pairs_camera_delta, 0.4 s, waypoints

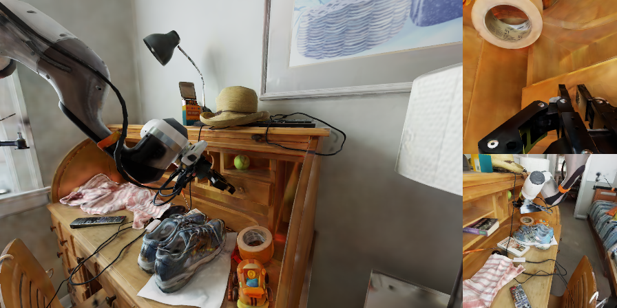R -1 129 586, 75 61 24, -17 -17 97, 16. Camera 438, 1 -98 -19

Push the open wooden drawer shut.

position x=-56 y=-33 z=-73 rotation rx=+0.2 ry=+2.8 rz=+4.6 grip=+57
